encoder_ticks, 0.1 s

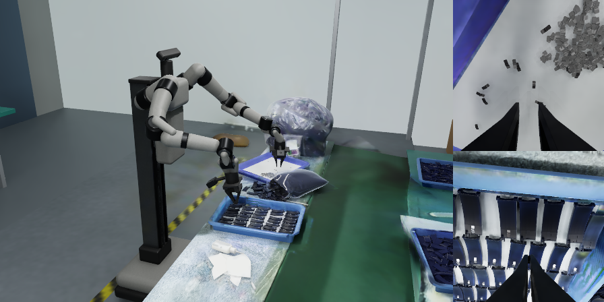R joints -29 56 -32 -97 -92 -68 -30, 436 -297 65, 15 0 -99, -13 99 -2, 2. L joints -35 34 -43 -89 -32 49 -76, 507 207 49, 0 0 -100, -96 -27 0, 17. Camera 906 -1720 836, -32 88 -34, 94 34 0
1714,2690,1685,947,1006,1271,1712,2,1655,2439,1554,1035,1686,2600,1181,17

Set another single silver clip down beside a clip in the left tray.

1739,2675,1690,964,968,1290,1741,1,1665,2414,1549,1057,1675,2601,1192,19
